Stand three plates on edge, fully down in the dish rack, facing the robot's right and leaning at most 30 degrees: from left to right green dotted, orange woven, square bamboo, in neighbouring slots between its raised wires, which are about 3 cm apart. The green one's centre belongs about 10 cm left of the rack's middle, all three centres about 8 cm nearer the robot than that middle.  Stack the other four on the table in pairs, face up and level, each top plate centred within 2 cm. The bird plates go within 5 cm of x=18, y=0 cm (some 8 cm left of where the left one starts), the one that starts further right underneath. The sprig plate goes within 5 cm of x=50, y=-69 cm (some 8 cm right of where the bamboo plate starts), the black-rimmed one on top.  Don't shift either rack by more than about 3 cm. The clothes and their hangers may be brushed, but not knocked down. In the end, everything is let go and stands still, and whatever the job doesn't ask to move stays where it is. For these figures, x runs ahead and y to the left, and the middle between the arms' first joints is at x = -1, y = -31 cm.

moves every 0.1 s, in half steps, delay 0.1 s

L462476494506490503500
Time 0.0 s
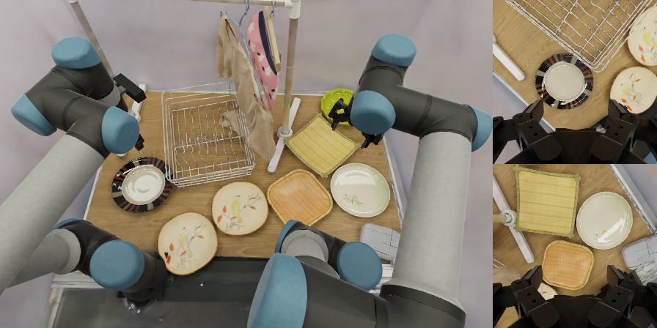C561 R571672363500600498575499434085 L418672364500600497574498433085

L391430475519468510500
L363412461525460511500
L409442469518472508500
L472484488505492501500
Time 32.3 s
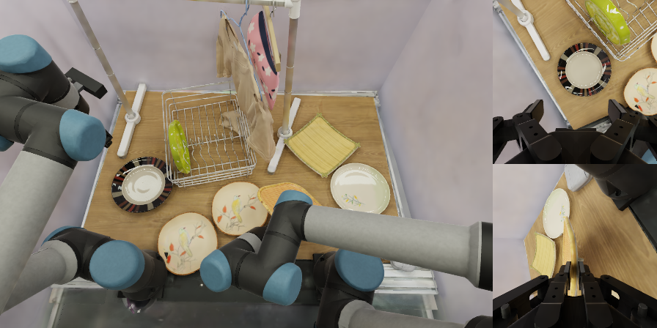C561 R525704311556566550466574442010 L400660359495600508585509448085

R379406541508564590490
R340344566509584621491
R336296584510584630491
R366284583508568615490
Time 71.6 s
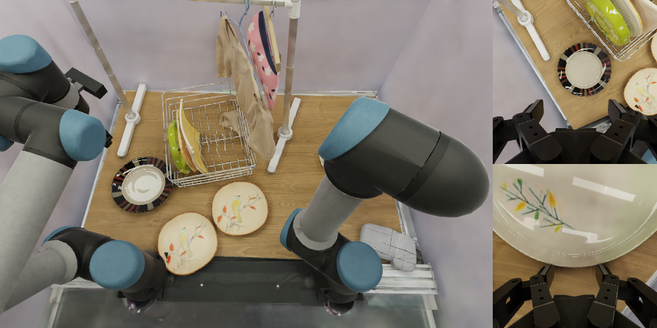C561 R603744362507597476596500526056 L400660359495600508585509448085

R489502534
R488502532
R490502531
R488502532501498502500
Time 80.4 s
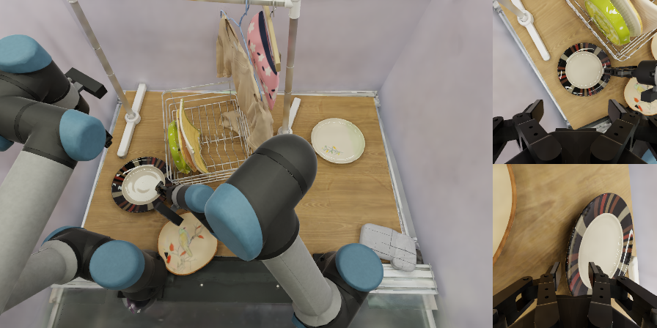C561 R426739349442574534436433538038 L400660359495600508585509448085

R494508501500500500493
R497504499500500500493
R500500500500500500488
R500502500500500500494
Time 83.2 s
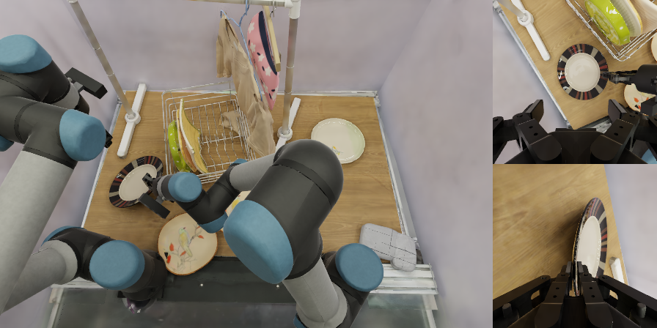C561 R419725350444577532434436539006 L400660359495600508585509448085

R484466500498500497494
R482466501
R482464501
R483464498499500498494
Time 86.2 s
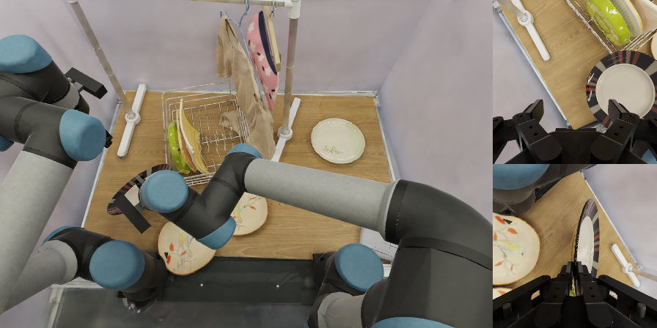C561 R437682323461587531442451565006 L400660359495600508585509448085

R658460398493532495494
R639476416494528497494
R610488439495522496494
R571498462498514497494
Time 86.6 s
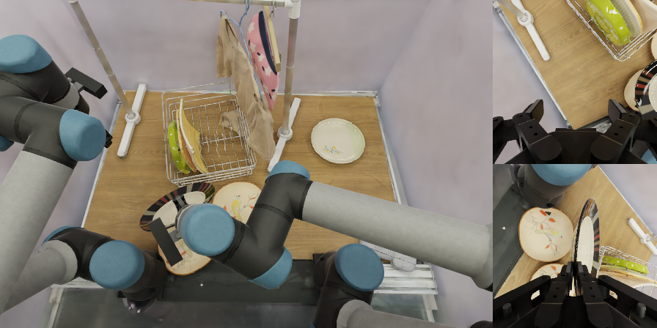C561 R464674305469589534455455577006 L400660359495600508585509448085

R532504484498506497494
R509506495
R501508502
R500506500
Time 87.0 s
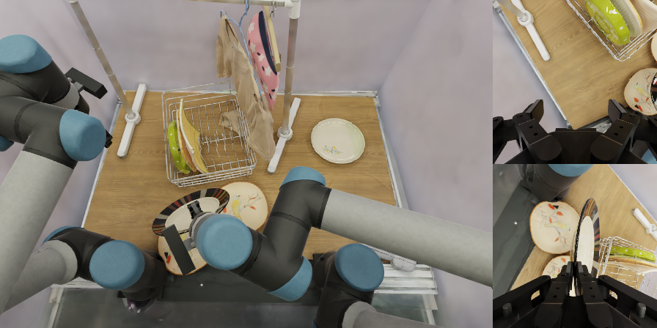C561 R471673302472590535458456579006 L400660359495600508585509448085

R500506500
R500506500
R500504500
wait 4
R507504508501502497494
R527510531499510494494
R557520564498524488494
R590526594496536481494
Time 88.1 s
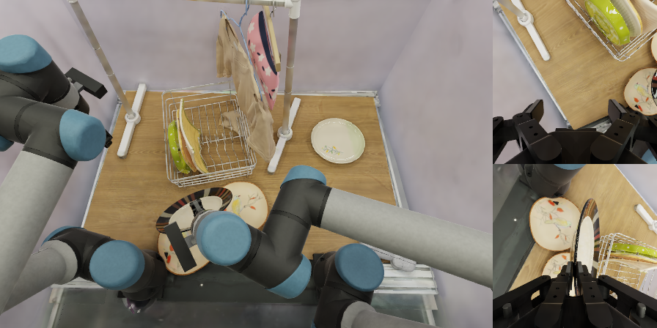C561 R475675307477591535461459582006 L400660359495600508585509448085

R620532606495546475494
R648536607493552472494
R670538597489558469494
R682536578487560468494
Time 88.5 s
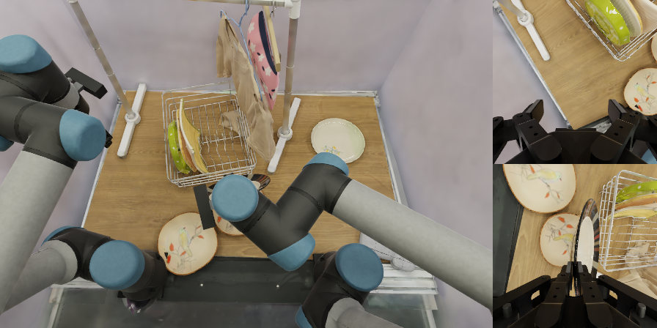C561 R496681323500594534479467592006 L400660359495600508585509448085

R686532553483560470494
R682530528482558473494
R665524507482554476494
R644520490481548479494
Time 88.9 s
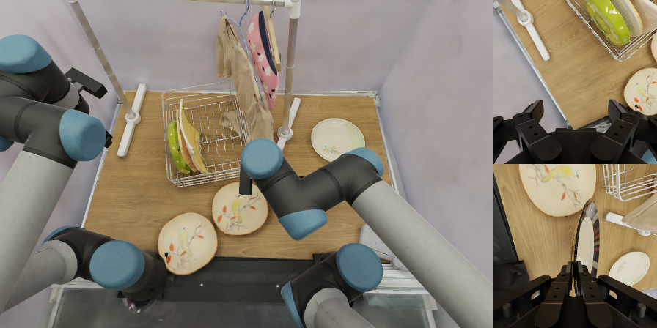C561 R528687332527594518509478597006 L400660359495600508585509448085

R615514480481540483494
R587510478486532487494
R553506484491520492494
R526502492497508495494
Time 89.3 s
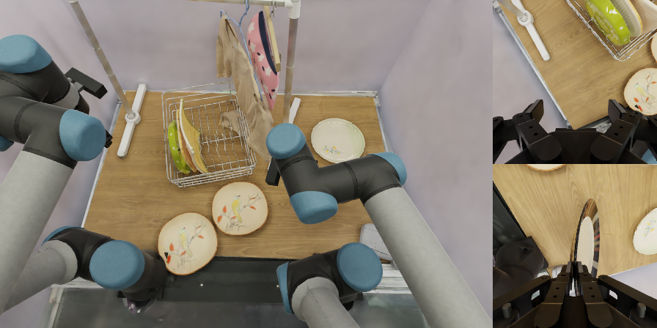C561 R548690329538592500531487594006 L400660359495600508585509448085

R508500498
hold
hold
hold
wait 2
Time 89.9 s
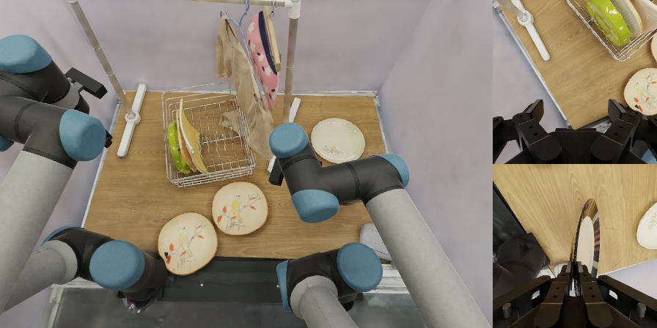C561 R550690329540592499533487594006 L400660359495600508585509448085

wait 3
R500502504
R501504518504502502494
R500508537506504503494
R500512557512506505494
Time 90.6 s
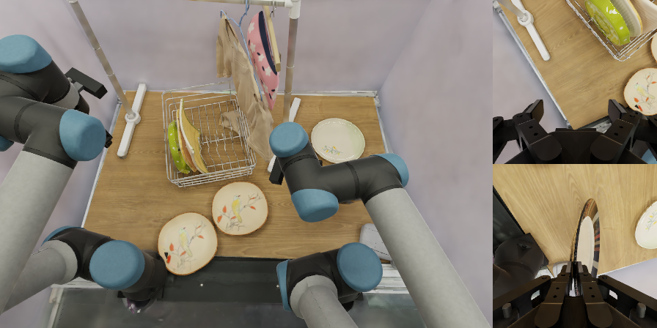C561 R550691331539592500534485593006 L400660359495600508585509448085

R502516577515508505494
R506518591518510508494
R513520603520512507494
R518524609523512508494
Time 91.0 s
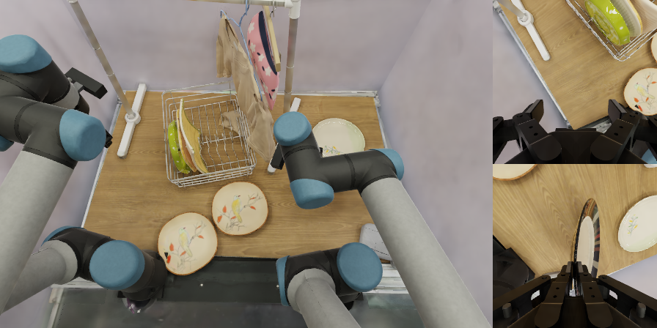C561 R551693345537593507539478590006 L400660359495600508585509448085

R527524616525512507494
R534524616527512507494
R540522615526514506494
R548524608528514505494
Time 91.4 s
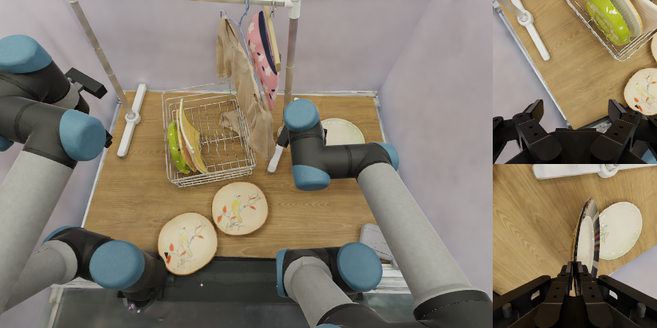C561 R557697368534592521548464580006 L400660359495600508585509448085

R554522603527514503494
R559518595527512503494
R560516585526510501494
R558514573523510501494
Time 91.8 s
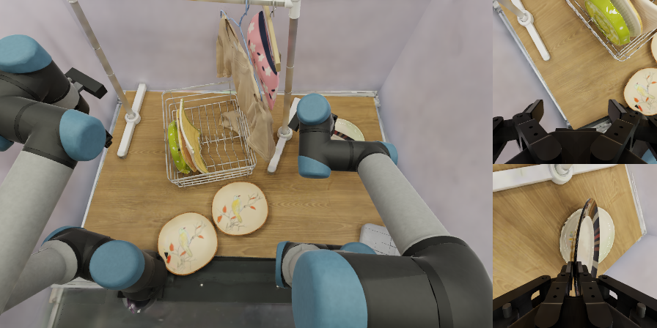C561 R566700383535588532554453570006 L400660359495600508585509448085

R555512561522508499494
R549510550518508499494
R543508540515506498494
R531506531511506499494
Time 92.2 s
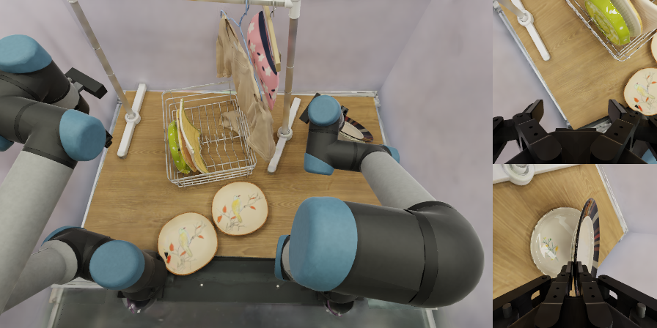C561 R576703394538583541557444560006 L400660359495600508585509448085

R520502519507502501494
R508500509
R503498505
hold
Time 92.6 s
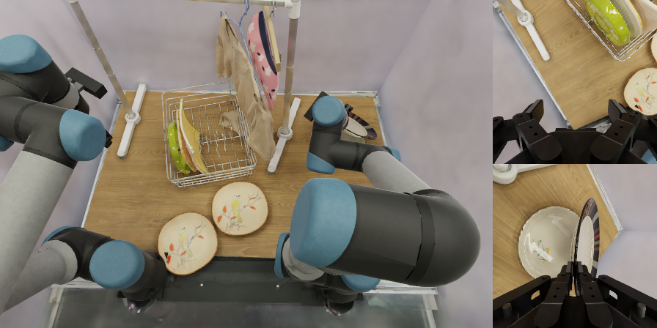C561 R579703397539581543557442557006 L400660359495600508585509448085

hold
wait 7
R498508497
R495518496501502497494
R493526492
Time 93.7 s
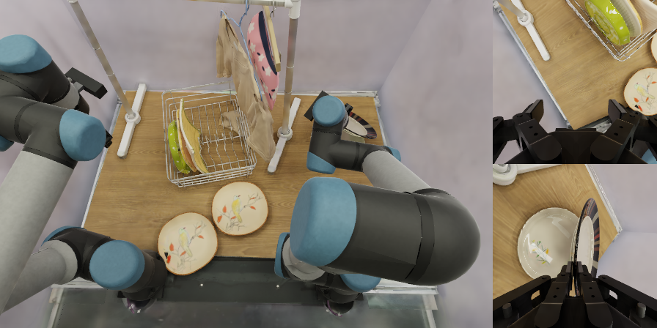C561 R579704397539581544557441557006 L400660359495600508585509448085

R491530492501502495494
R490532487
R490532487501502495494
R490532487
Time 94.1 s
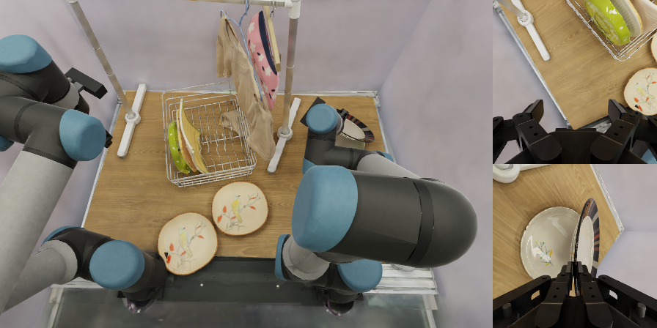C561 R578708396541579545557439556006 L400660359495600508585509448085

R491532489
R491534489501500497494
R493534488
R492534486501500495494
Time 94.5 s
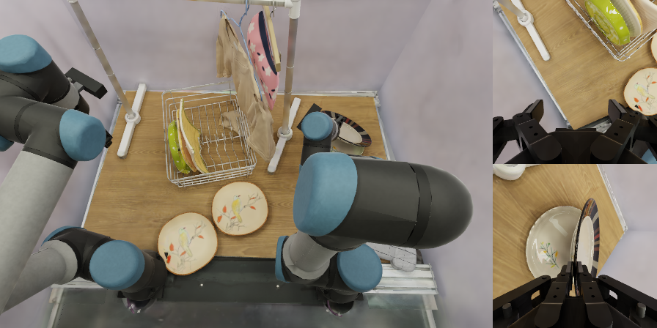C561 R576714395543578545556438555006 L400660359495600508585509448085

R492532486
R492534486
R493534488501502497494
R493536488
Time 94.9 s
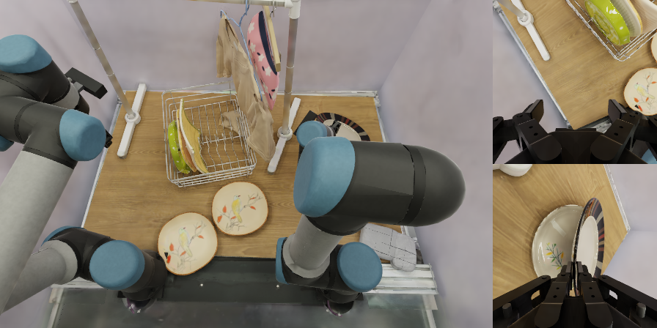C561 R575720393544577546555436554006 L400660359495600508585509448085

R493536488
R492536486499500498494
R492536486
R494536485
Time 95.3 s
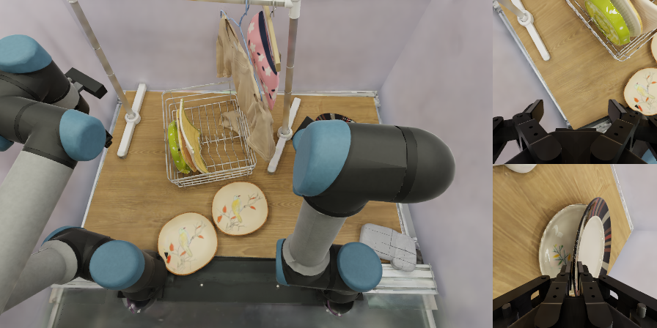C561 R574724393545576547554435553007 L400660359495600508585509448085

R495538487499500498493
R495538487
R493538488
R496534489499500498492
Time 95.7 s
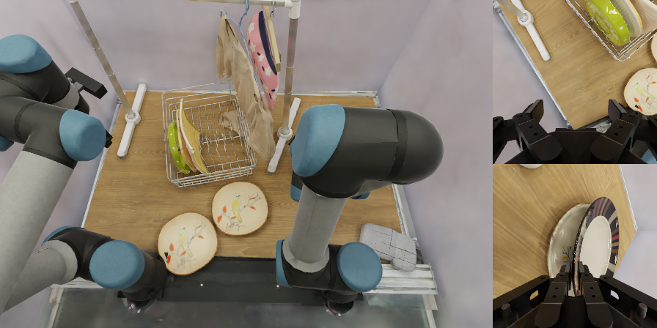C561 R573730392546575548553434552008 L400660359495600508585509448085

R496532489
R499530489
R497528490
R497524490
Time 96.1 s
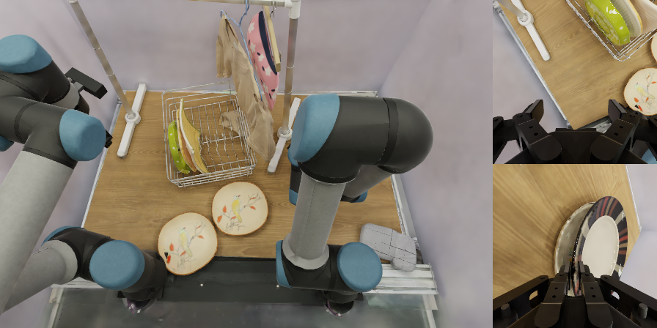C561 R572735391546574549553433552010 L400660359495600508585509448085

R497520490
R500512491497502499514
R499506489497502499506
R496500489497500499516
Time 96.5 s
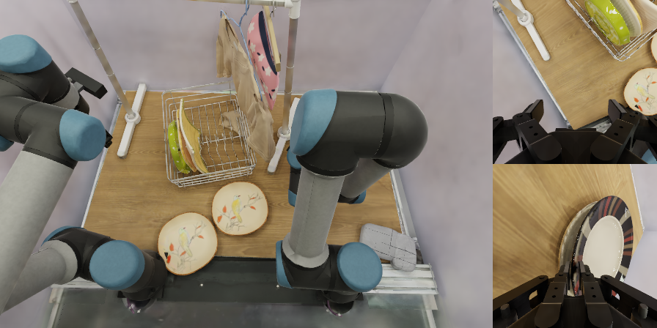C561 R572737391547574548553433552015 L400660359495600508585509448085

R494496490497500499511
R495494491499500498521
R497494490499500498513
R494490490500500500510
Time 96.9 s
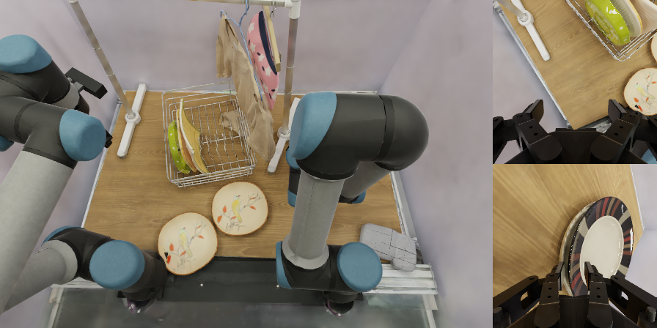C561 R571736390547574548553433552038 L400660359495600508585509448085

R492486486
R489480485
R488478484
R492474486
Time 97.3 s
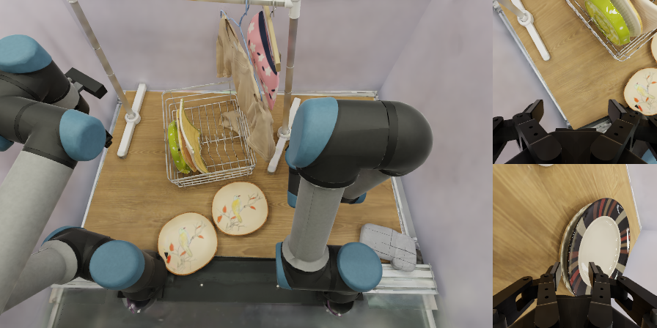C561 R570732389546574549553433552038 L400660359495600508585509448085

R495474487
R498472492
R498472492
R499472494
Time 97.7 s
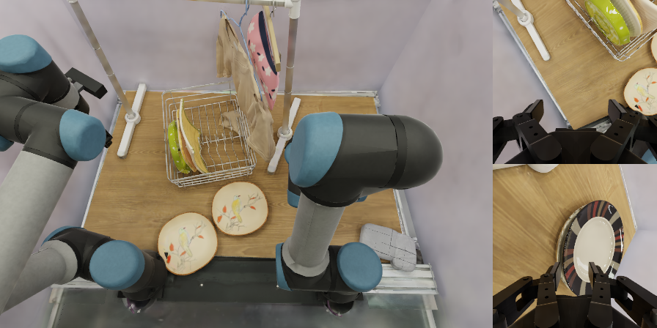C561 R569727388546574548553433552038 L400660359495600508585509448085

R501472495
R500482496
R500492496
R500500496
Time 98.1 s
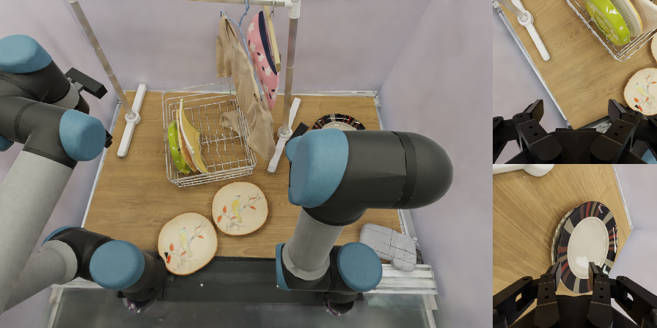C561 R569723388546574548553433552038 L400660359495600508585509448085

hold
hold
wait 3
L506514499497502499500
L524554498489506493500
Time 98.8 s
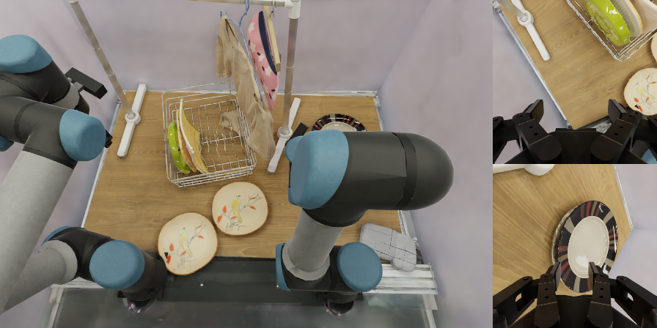C561 R569723387547574548553433552038 L400661359495600508585509448085

L550610490476510482500
L571660476464514470500
L584692454458516462500
L587702430455516454500
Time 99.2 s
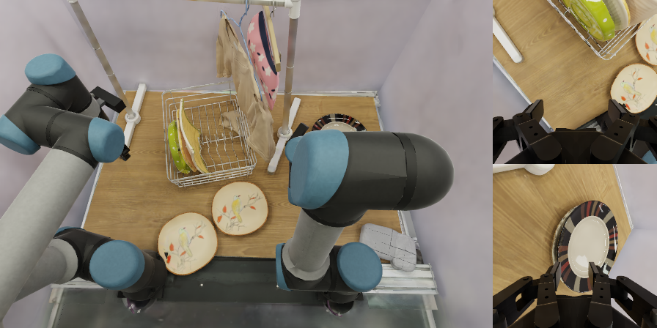C561 R569723387547574548553433552038 L410681356508599493581489443085

L584694406455514450500
L577672389459508448500
L567640384462504450500
L553606391470500455500
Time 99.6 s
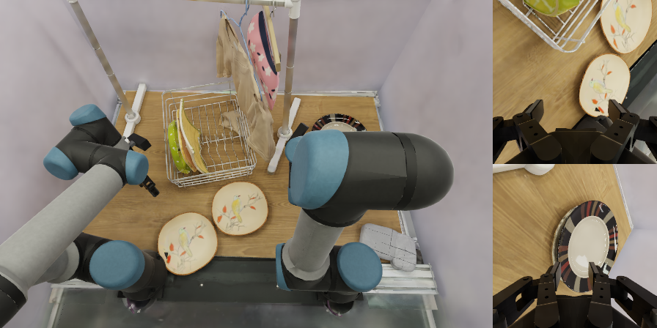C561 R569723387547574548553433552038 L425715339536587465567450445085

L539572411477498464500
L524540441487498477500
L509516472495498491500
L502504492
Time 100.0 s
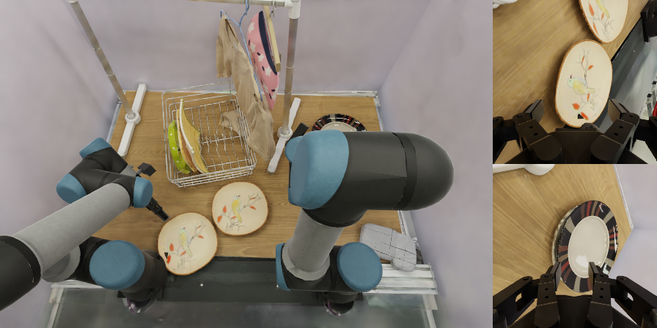C561 R569723387547574548553433552038 L432727324553572455555431453085

hold
hold
hold
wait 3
L500510500500500500460
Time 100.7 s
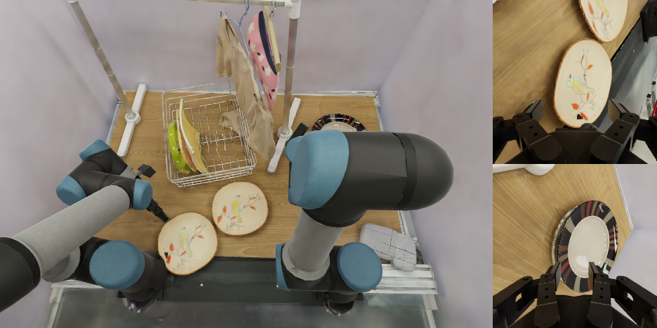C561 R569723387547574548553433552038 L432727324553572456555431453085

L500518500500500500460
L499524498497500499460
L501524497497500499468
L501524497500500500484
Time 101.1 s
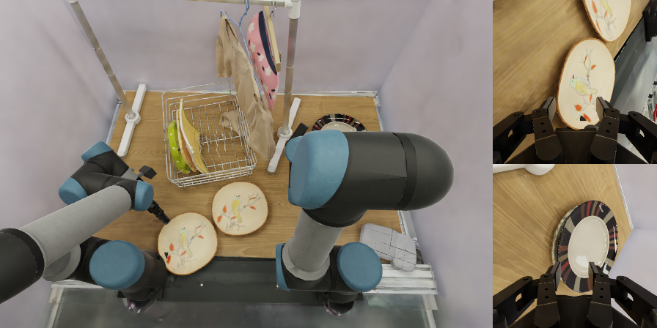C561 R569723387547574548553433552038 L432730324553572455555431453050

L502524499500500500493
L501524497
L501524497
L504522495
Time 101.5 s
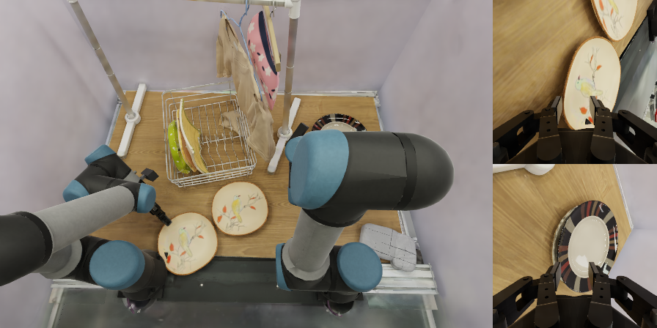C561 R569723387547574548553433552038 L432735323553572455555430454038

L506518494
L508516493
L508516493
L508514493
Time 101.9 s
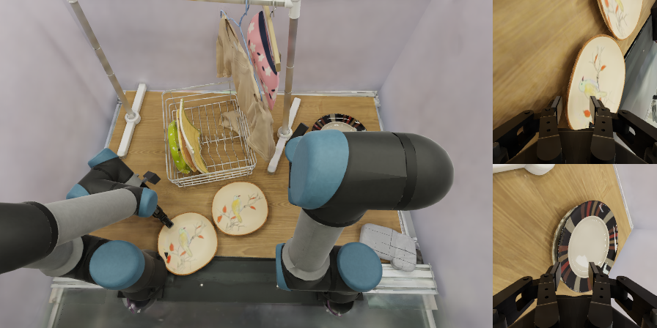C561 R569723387547574548553433552038 L433738323553572455555430454038

L506512494
L502506496500500500493
L502504499500500500493
L500504500500500500485
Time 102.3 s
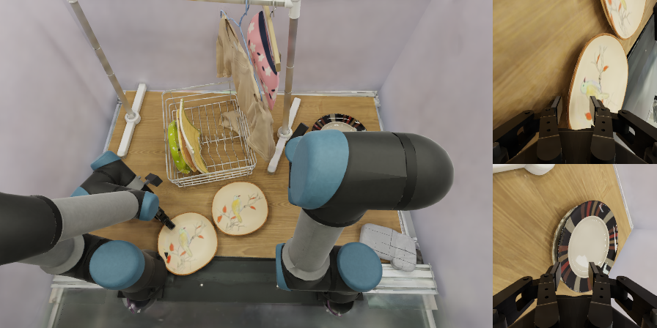C561 R569723387547574548553433552038 L434740322553572455555430454035

L500508500500500500491
L500508500500500500484
L500506500500500500492
L500502500500500500492
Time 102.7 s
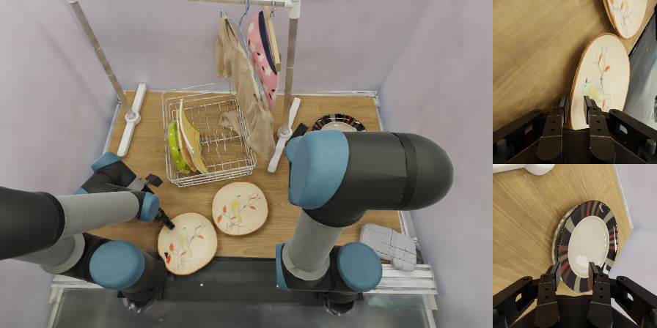C561 R569723387547574548553433552038 L434741322553572455555430453016

hold
L500498500500500500485
L500498500500500500485
L500496500500500500486
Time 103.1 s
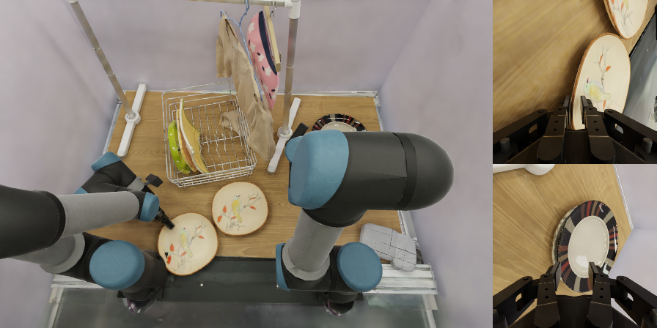C561 R569723387547574548553433552038 L434741322553572455555430454008

L501494502500500500493
L504490502501500502493
L504488502501500502493
L506484503
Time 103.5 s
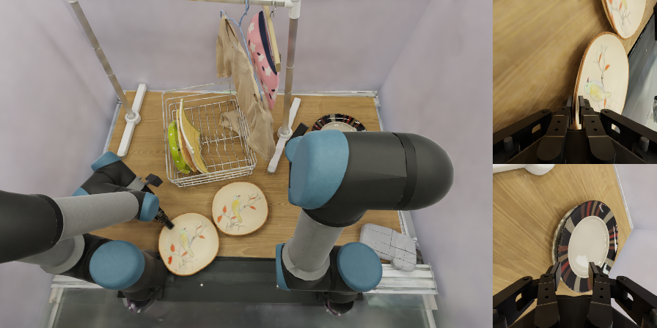C561 R569723387547574548553433552038 L434740322553572455555430454007

L505482501
L511480503
L514478504504500502494
L516476504
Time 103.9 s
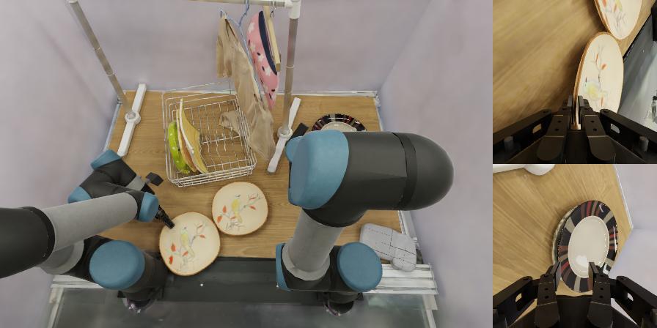C561 R569723387547574548553433552038 L435737321553572455555431454006

L518474504
L520476503501500502494
L522474502504500502494
L523474503
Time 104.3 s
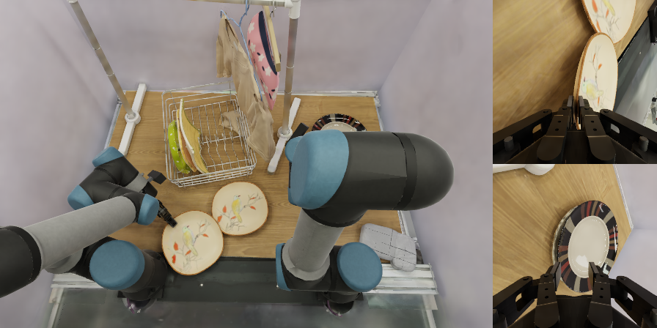C561 R569723387547574548553433552038 L438733322551574456557432453006

L523474503504500502494
L523478503502500503494
L524476502505500504494
L524476502
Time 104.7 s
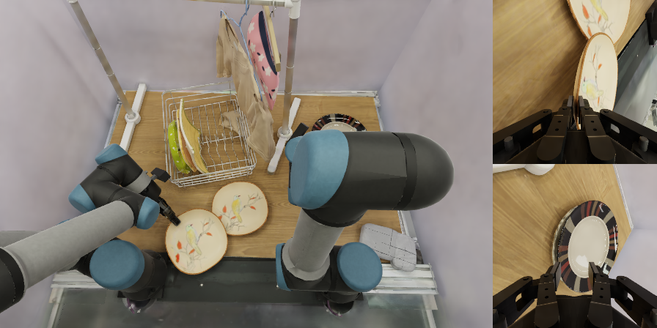C561 R569723387547574548553433552038 L443729322549576458558435451006

L525476504504502502494
L524478502
L527478503504500502494
L526478501
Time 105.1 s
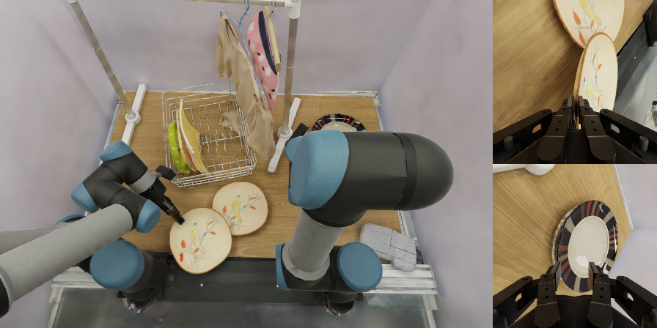C561 R569723387547574548553433552038 L447726322548577458559437450006

L525478504504500502494
L515486503
L508490502
L501496502
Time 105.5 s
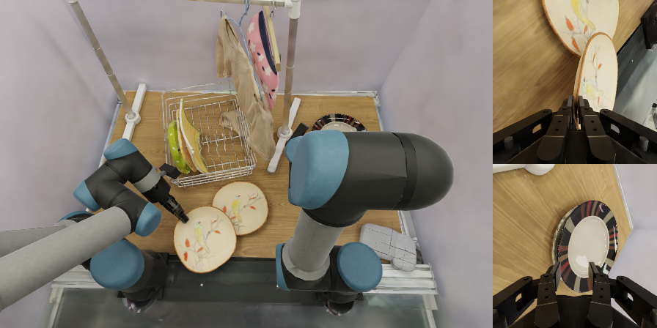C561 R569723387547574548553433552038 L449723322547579460560438449006

L501496502
L502496503
L504496502
hold
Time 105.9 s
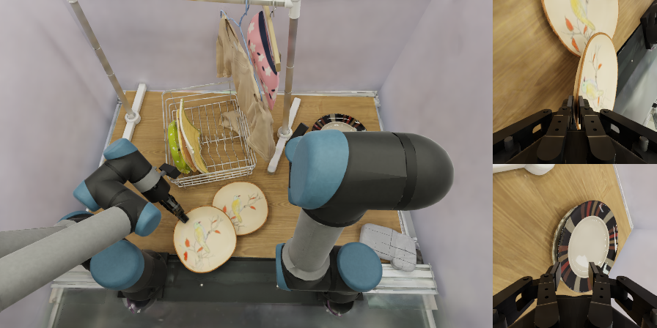C561 R569723387547574548553433552038 L450723322547579460560438449006

hold
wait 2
L495492515505498501494
L477470552517498502494
L446438600531496506494
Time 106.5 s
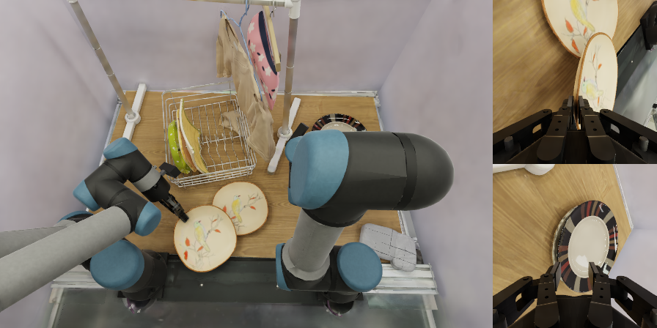C561 R569723387547574548553433552038 L449722324547580461560439448006

L405404632544494512494
L367378633548494519494
L338362611546494524494
L328360575538496527494
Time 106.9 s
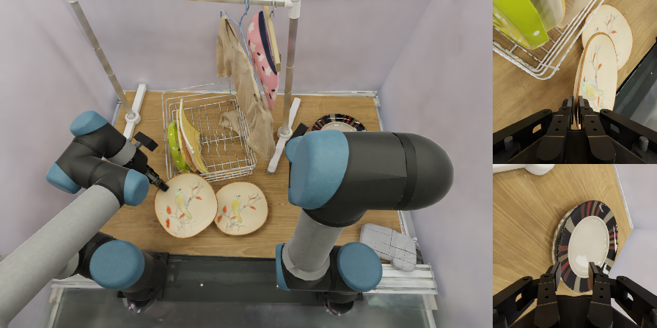C561 R569723387547574548553433552038 L427701348539591488567463436006

L347378539529496527494
L395416514518498520494
L451462503508498509494
L487490501
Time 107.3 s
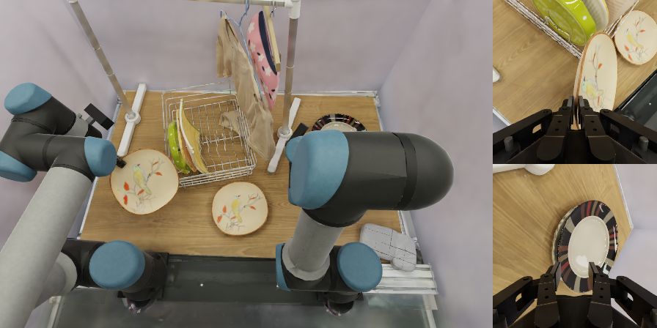C561 R569723387547574548553433552038 L407685353527596501572481433006

hold
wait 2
L470480549513498511494
L415438643536496530494
L390418678543494540494
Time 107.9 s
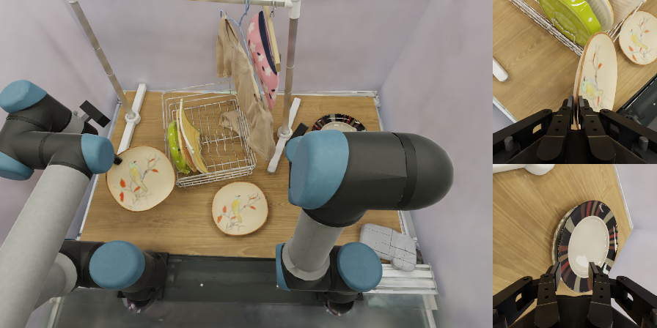C561 R569723387547574548553433552038 L403682358523597507573487433006

L426446616527496526495
L476484534508498509494
hold
hold
